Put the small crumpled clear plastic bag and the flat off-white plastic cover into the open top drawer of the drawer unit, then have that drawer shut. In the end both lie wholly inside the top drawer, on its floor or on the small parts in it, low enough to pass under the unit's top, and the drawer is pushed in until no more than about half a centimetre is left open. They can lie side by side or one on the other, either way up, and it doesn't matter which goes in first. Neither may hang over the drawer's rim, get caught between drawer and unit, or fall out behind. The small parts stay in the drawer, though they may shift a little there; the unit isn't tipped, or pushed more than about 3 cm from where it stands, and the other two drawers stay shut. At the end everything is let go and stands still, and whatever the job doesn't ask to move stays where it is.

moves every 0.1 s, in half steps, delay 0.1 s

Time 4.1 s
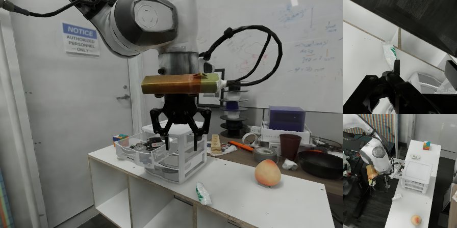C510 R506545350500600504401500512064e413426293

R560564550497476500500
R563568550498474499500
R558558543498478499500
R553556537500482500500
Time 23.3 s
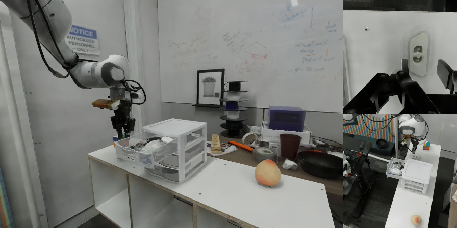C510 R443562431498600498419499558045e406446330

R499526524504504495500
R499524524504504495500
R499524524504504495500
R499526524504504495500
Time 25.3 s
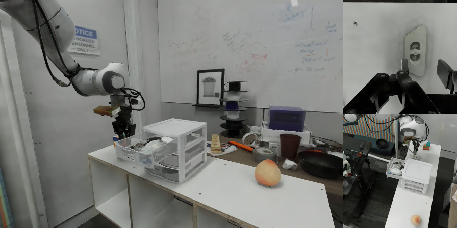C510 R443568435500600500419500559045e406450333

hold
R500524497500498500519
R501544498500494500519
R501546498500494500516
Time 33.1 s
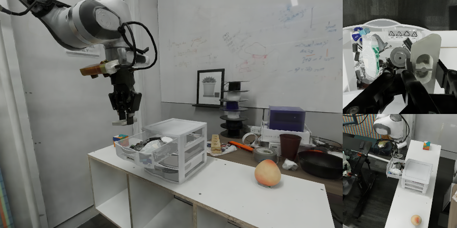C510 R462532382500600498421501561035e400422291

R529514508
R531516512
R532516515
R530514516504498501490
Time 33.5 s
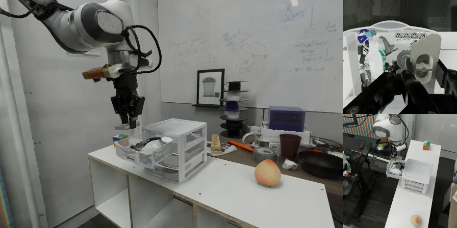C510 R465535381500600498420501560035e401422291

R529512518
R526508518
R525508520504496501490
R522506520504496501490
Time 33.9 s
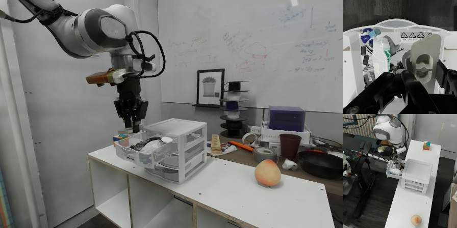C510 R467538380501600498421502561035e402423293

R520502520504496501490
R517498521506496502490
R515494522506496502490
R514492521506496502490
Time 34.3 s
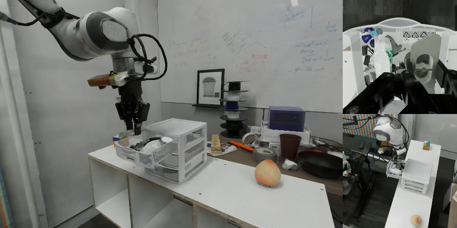C510 R468539380501600498421502561035e403423294

R513492523506496502490
R513492523506496502490
R511492521
R509494517
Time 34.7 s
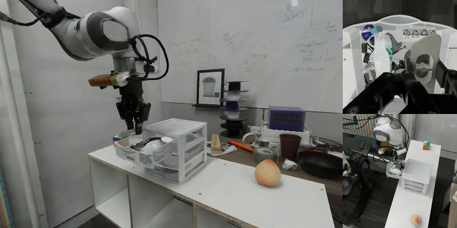C510 R469539381501600500420501560035e403423294

R507496513
R504498508
R499500504
hold
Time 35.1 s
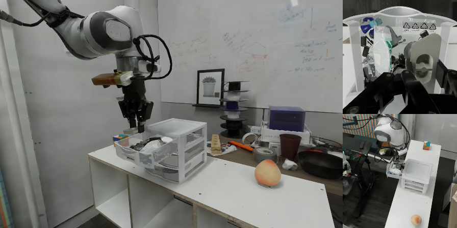C510 R470538383500600501420500559035e404424295

R496498499
R495498496
R497498495
R497498495
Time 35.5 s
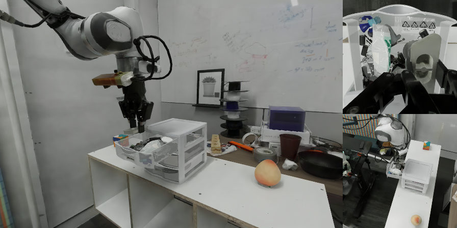C510 R470539383500600501419500559035e404424295

R497498495
R497498495
R497498498
R497498498
R498496499
R498496499
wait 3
R498516499
R498530499
R498542499
R500542500
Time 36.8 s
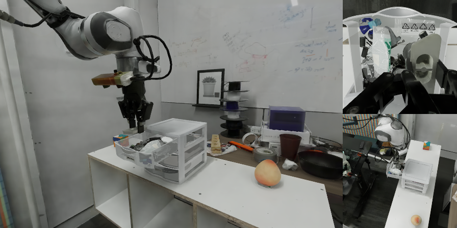C510 R469539383499600500419500559035e404424296

R503546502
R505542507
R505542507
R505540507
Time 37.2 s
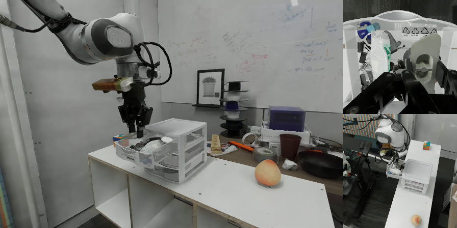C510 R469543382499600499420500560035e405425297

R505534507
R503534505
R503534505
R503532505
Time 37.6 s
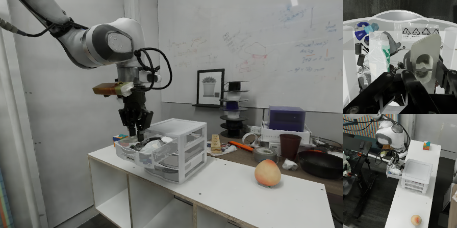C510 R469546382499600499420500560035e405425298

R505526504
R506522505
R506518505
R503518505
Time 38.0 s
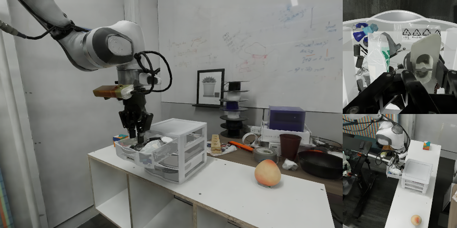C510 R469547382499600499420500560035e405426299

R503518505
R502516504
R502512501
R502506501
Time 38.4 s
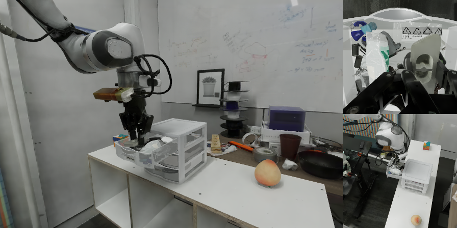C510 R470549383500600500420500560035e406426300

hold
hold
hold
hold
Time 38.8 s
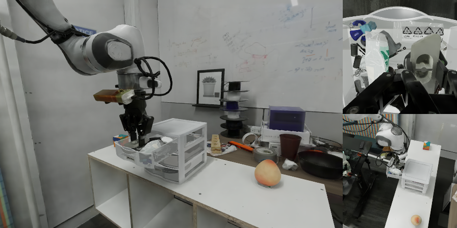C510 R470550383500600500420500560035e406426300

hold
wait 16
R498500499499502502514
R498498499499502502512
R500498497499502502512
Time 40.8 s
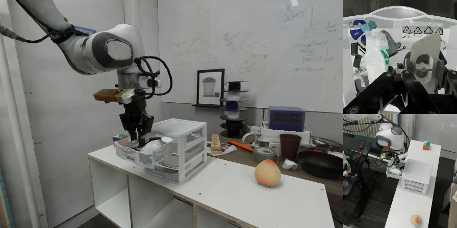C510 R470549383500600501420500560041e406426300

R500498497497502500506
R498466496
R496436492
R484408469505500494500
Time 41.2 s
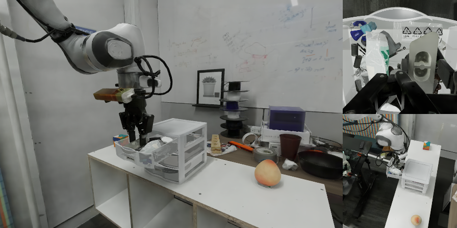C510 R469547383499600500420499560047e405425297

R471392446511500489500
R456418420514502486500
R442448399514502486500
R439478393514502486500
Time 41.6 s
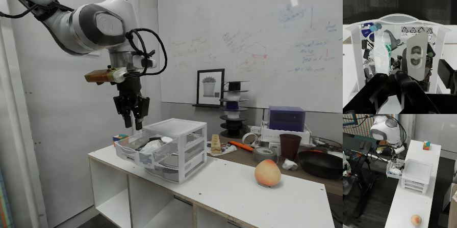C510 R466533377503600506420499559047e399421285

R441504395515502484500
R442520399517502485500
R446528404517502485500
R462550419518502484500
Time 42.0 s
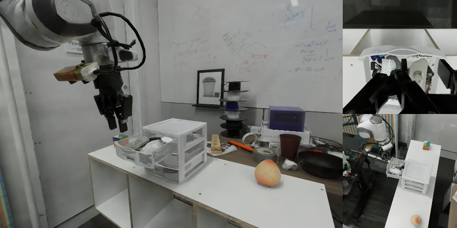C510 R459534363508599512420499560047e392419269

R475566435518500484500
R487574449518500484500
R492558465511500489500
R504548485510500490500
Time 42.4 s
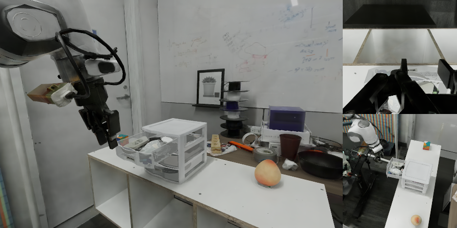C510 R456543355513597519420499560047e388419262

R513540503507500491500
R520540510506500492500
R523542510505498494500
R521542509502498494500
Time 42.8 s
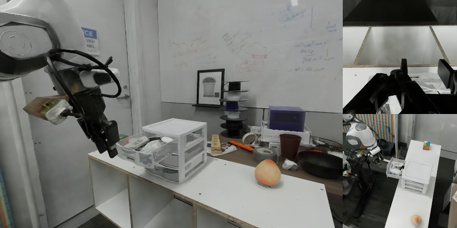C510 R457546355516596523421499561047e389419264

R518538509502498494500
R514532511504496495500
R514530511504496495500
R514528511504496495500
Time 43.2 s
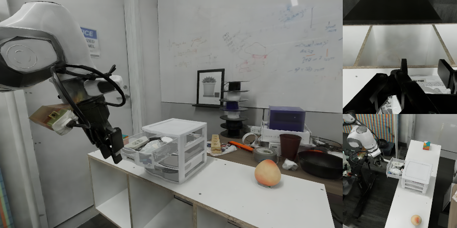C510 R459550356517596523421499561047e392419269

R510526513
R506520515
R502516514
R502512514
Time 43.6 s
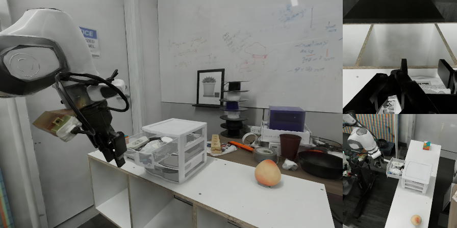C510 R460552356518595524421500561047e394419271

R502508514
R503508512
R503508512
R501508511
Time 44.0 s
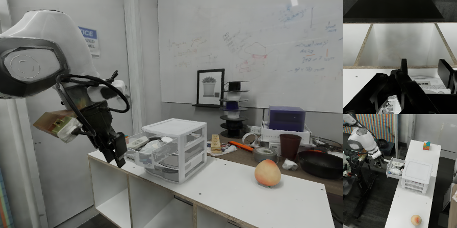C510 R461553357518595524420500560047e394419272

R502506507
R502504504
hold
hold
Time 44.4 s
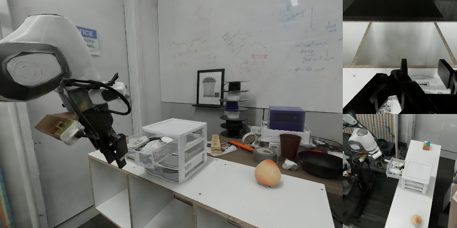C510 R461554357518595525420500560047e395419273

hold
hold
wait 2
R512498517500500500540
R524498534500500500540
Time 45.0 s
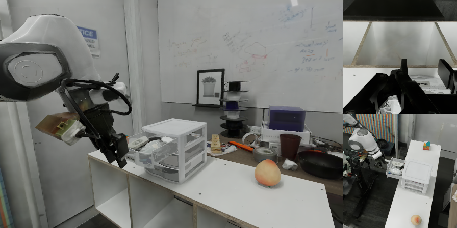C510 R461553358519595525420500560050e396419274

R536500548500500500538
R544504557497500500529
R552508566497500500520
R559510574496500502511
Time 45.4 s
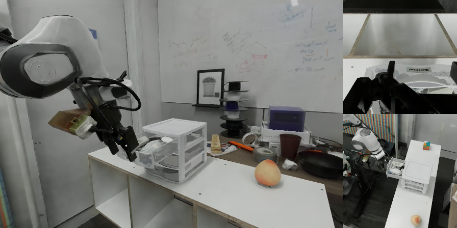C510 R466552365519594527420499560086e398420280

R550512565
R555510569493500502500
R555510572494500501500
R550508565
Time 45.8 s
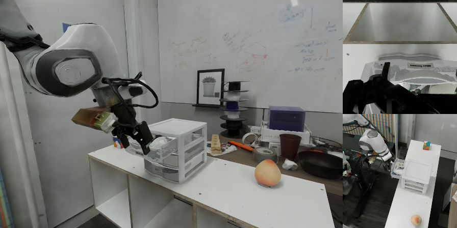C510 R474552375520594526420500560088e402422289

R546508562
R541510555
R534508550
R527508539
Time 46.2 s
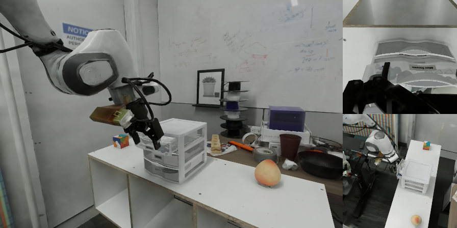C510 R480553383520594526420501560088e405425297

R522506533
R519506528
R515504522
R515504520
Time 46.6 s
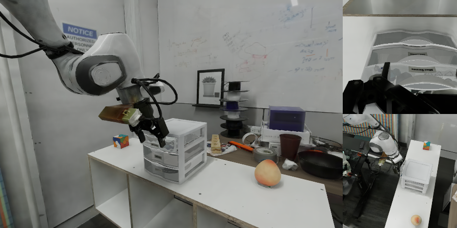C510 R483553387521594526420501560088e406426301

R512504517
R513504516
R513502516
R511502511
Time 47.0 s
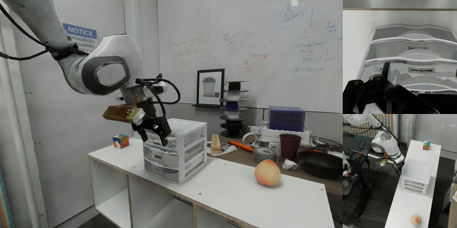C510 R485553390521594526420501560088e407427303

R508502506
R505502504
R505502504
R505502504
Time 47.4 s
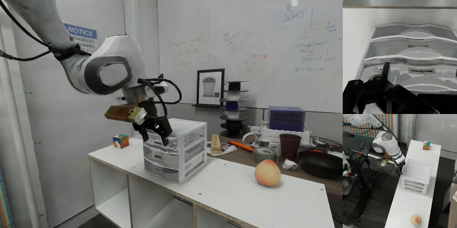C510 R485553390520595525420501560088e408428303

R505502504
R505500504
R505500504
R505500504
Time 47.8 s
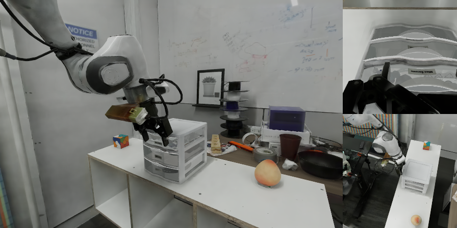C510 R485554390519595525420500560088e408428304

R503500502
hold
hold
hold
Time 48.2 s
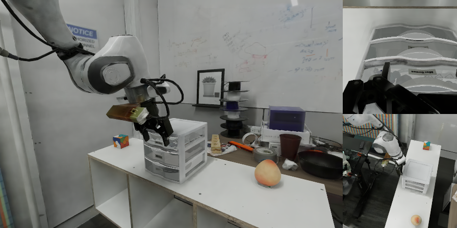C510 R485554390519595525420500560088e408428302

hold
R485492478
R469484458
R458468444
R448452431
R446440429
R445436434
R446442442
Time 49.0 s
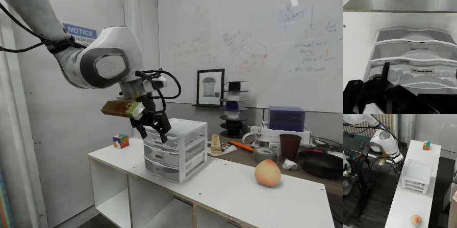C510 R483547385520595525420501559088e405425296

R448450449
R453464456
R457476461
R463488466
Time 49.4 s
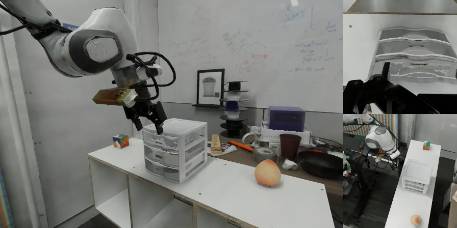C510 R481540382520594526419501559088e402422289

R466496468
R470502471
R471504472
R471504475
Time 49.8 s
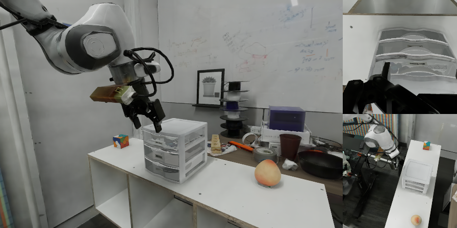C510 R480539382520594526420500559088e401421287

R471502475
R475500477
R480498484
R489496491
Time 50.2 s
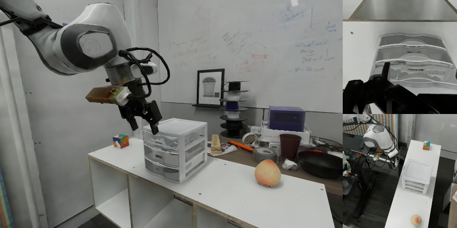C510 R477540379519595525420501560088e401421285

R497498498
hold
R505502504
R505504504
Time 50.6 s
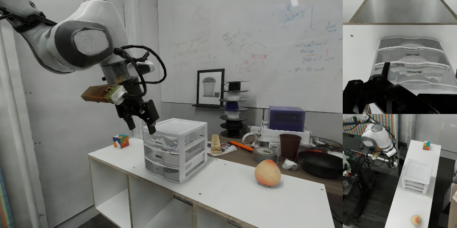C510 R476540378519595525420500560088e400420283

R505504504
R505504504
R505504504
R505504504
R505504504
R505502504
R505502504
R505500504
R506498505
R505498504
